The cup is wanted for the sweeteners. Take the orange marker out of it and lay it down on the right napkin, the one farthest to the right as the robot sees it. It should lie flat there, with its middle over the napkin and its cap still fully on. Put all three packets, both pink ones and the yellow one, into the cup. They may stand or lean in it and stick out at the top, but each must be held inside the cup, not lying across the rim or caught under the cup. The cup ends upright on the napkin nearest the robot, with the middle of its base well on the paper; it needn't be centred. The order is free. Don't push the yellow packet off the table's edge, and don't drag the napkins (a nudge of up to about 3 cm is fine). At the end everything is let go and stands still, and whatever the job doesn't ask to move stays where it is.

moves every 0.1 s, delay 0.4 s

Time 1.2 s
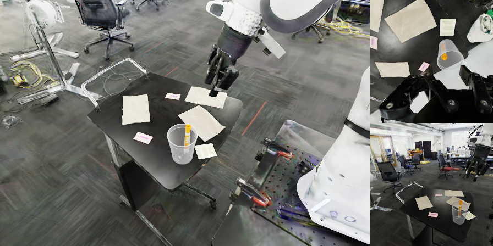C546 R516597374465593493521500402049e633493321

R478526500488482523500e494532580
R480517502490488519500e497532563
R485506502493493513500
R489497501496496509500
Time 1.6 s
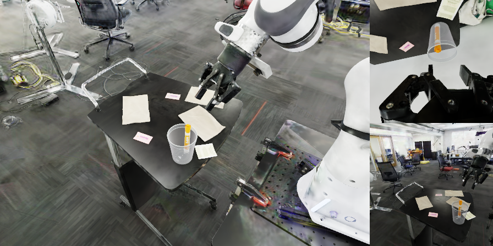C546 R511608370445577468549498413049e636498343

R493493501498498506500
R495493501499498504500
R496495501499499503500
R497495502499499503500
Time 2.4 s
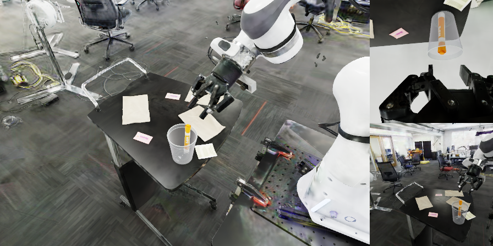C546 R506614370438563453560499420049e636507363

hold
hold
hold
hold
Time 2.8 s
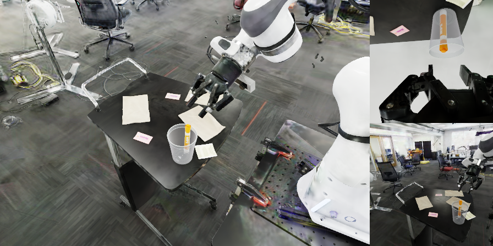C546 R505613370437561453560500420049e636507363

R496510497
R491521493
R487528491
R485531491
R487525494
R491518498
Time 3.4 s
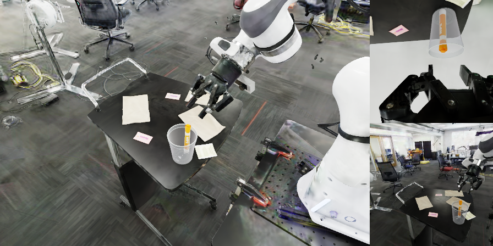C546 R505615369437561452561500420049e635508365

R494510502
R497504504
R498501505501502501460
R498500504502501501460
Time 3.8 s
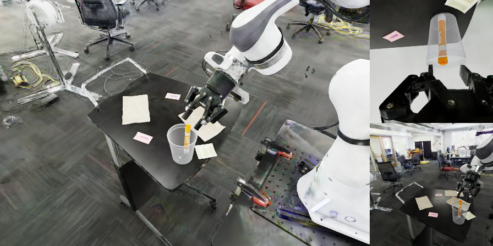C546 R502623366438561451561499421049e630511372

R498500504502501501460
R498500503502501500463
R499500503501501500473
R499500501501501500482
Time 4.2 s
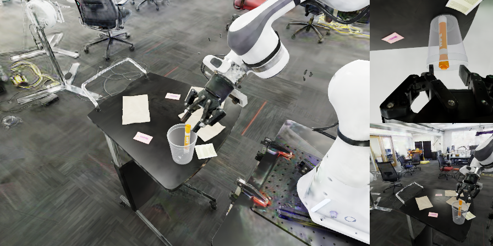C546 R501625366438561451561498421042e629512375

R499500501501501500482
R500500500501500500482
hold
R501500498
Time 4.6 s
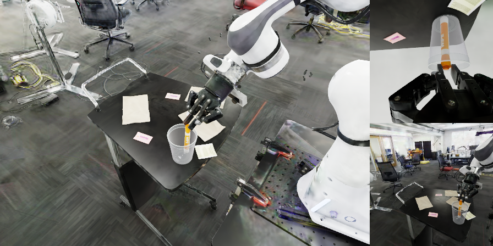C546 R501625367437561452561500421018e629512375

R501500498
R501500498
R499491495
R496481491
R496459490
R498441490
R502428491498502497490
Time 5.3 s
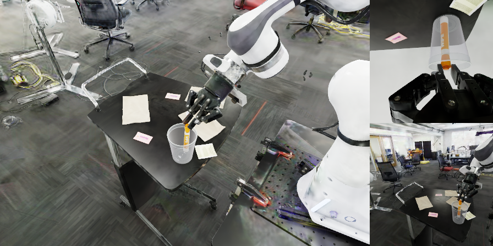C546 R501625367437561452561500420018e629512374

R506424492498502496490
R510434505502505490490
R512445517506508485490
R514476541510512477490
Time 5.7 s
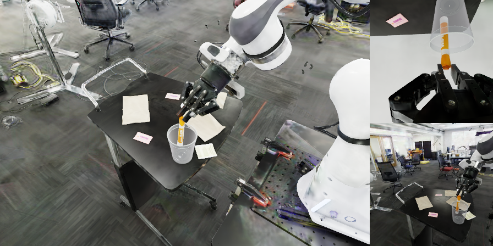C546 R496611364435560453561504421018e632509368

R515505562513515471490
R515533572514518465490
R514549574514519461490
R513557571514519458490
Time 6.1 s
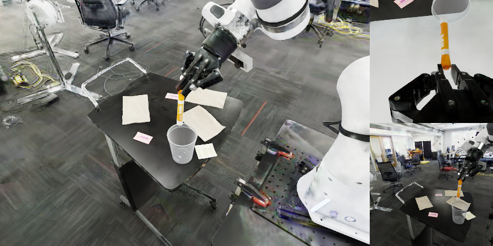C546 R496588365436564458557504418018e639503352

R512560568513520457490
R511560567512520456490
R511559566511521456490
R511559566510521456490
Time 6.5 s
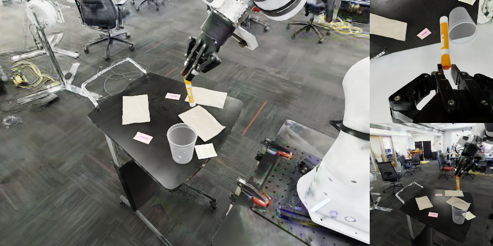C546 R500592384449583478543503410018e627493341

R511558567509522456490
R511559568507522456490
R511559570506522455490
R509563571504522456490
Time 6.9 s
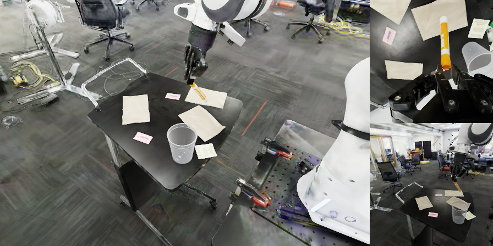C546 R503607399480598494526499404018e597488337

R506567570502522457490e379607540
R504569567500520461490e400620554
R503570564499518465490
R500557551499515474490
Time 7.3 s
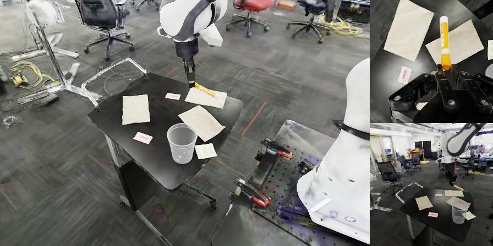C546 R507622415519598499507497400018e563497338

R494541540500511482490
R490521524500508489490
R491506511500506493490
R494498504500505496490
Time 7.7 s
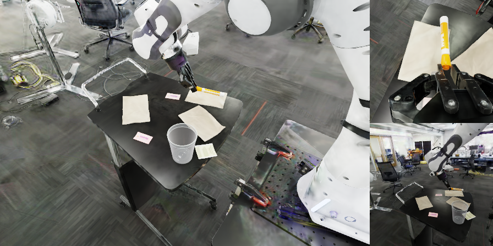C546 R511638430549587493490497401018e537520348

R497496501500506497490
R500496500500506498490
R503498500500506498490
R503501500500505498490
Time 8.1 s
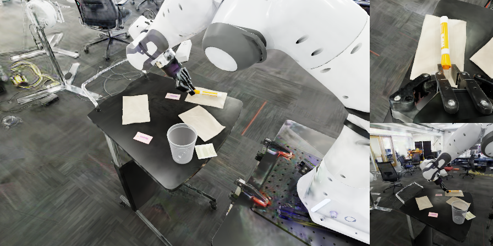C546 R510650440561579490486498401018e530541358

R502502500500503499490
R501503499
hold
hold
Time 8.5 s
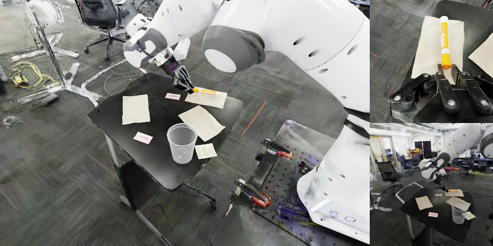C546 R510648440561578488482498402018e530542359

R499498499
R500498499
R500498499
R501498499
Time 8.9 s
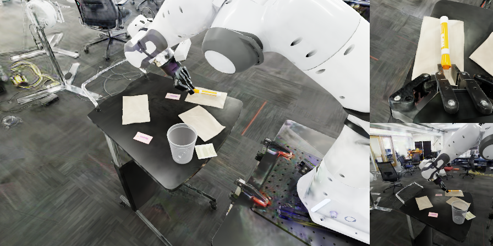C546 R510649440562578486480499402018e530544360

R501498499
R501498499
hold
R501505499
R501511499
R501515499
R501518500
R501516501
R500512503
R498509504501500501522
R497507504502500501522
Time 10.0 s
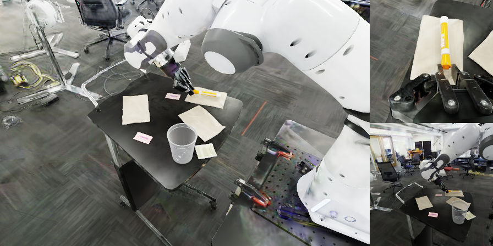C546 R510650440562577486480498402018e530544360

R497507504502500501522
R497507505501499501514
R498506504501499501505
R499505503
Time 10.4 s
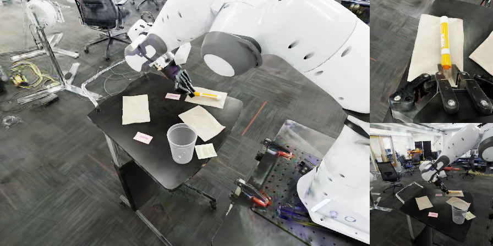C546 R511652439562577485480498402022e529545360

R499503502
hold
hold
hold
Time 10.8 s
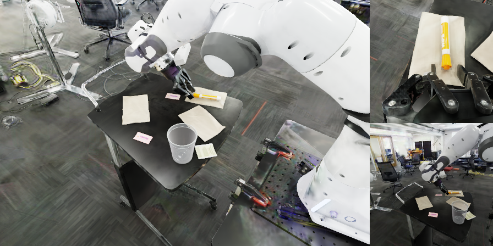C546 R510653440562577487480499402040e529546360

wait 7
R500490500
R500481500
R479473499501502504511
R459466498501503508511
R444469496501504511509
R437476495501505512500
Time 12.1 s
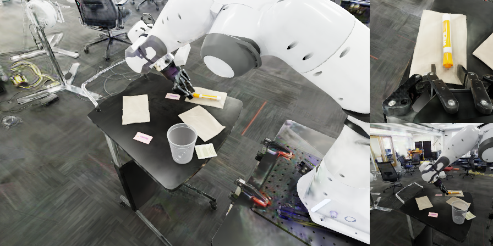C546 R510653440562578487481499402040e529546360

R451488495501504508500
R466498498500503505500
R483505500
R493507501
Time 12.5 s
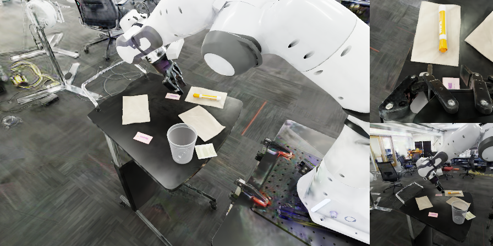C546 R497647441554583488479499402051e530546361

R499506500
R500502499
R500500498
R500498497
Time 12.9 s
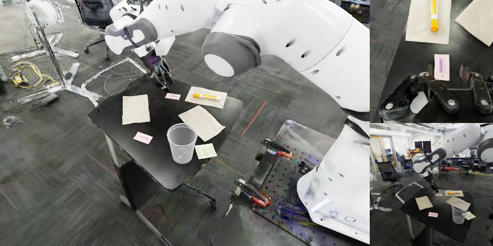C546 R486644440547587487477499403051e530548363

R500499498
hold
hold
hold
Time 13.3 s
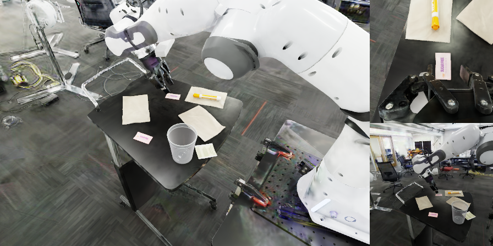C546 R486646441547587487477498403051e530550364

hold
hold
hold
hold
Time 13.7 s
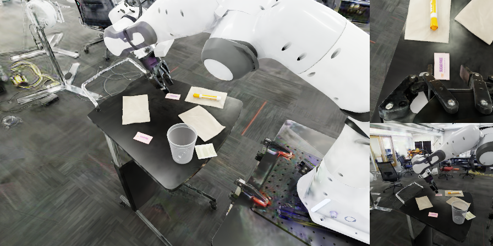C546 R486645440548587487476498403051e530551364

R500507500
R500515501
R499524502
R498530504501501500500
R497528504
R496523505
R495514505
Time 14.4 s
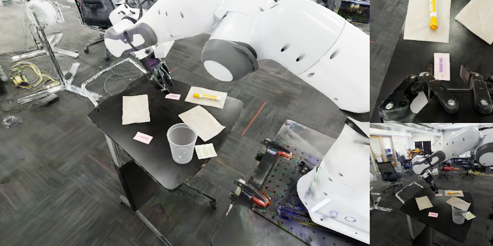C546 R486647440548586486476498403051e530552364

R494507505
R494503504
R495503504
R496504503501499502460
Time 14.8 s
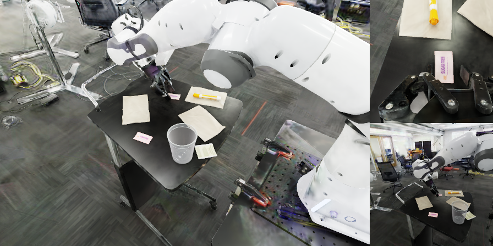C546 R487654440550586485475498403051e530557366

R496504503501499502460
R497503502501500501460
R499504500500500501461
R499505499500500500467
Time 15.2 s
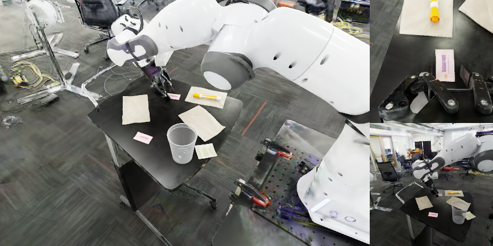C546 R486655440549586486475498403050e530558366

R499505499500500500467
R499505499500500500467
R499505499
R499505499
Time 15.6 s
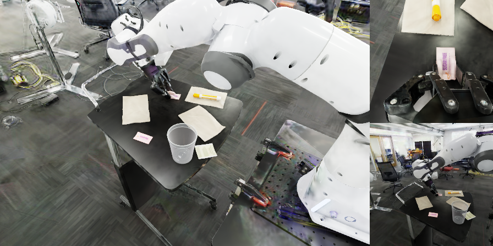C546 R486655441549586487475499403033e530558366

R499505499
R499505499
R499494498500499501490
R500483498
R501469486500497504490
R504465481500497504490
R511448463500495506490
R518441445500492509490
R523449449499492507490
R536450432498492507490e534392443
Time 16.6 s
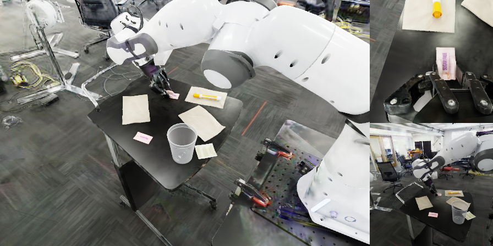C546 R484653442546588488475500403033e530555365

R547459423497490509490
R547458415498487513490
R549458403497486516490
R557463394495485516490
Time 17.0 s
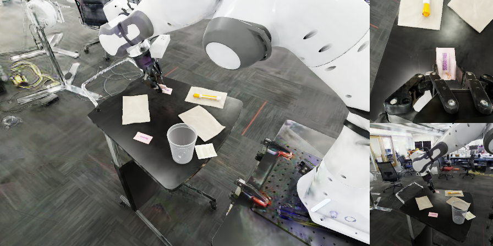C546 R478640433537593495481502402033e531535353

R566474389493485515490
R571483388492485514490
R566487390493486515490
R553482394494487517490
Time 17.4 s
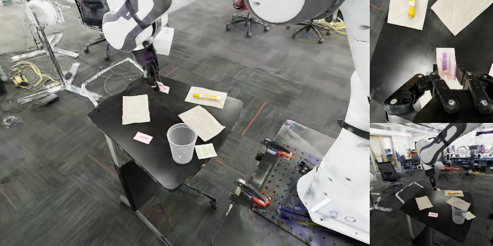C546 R476625417520598504491505401033e543511340

R542482400494488517490
R537485405495489515490
R531496428496491511490
R527506448497493508490
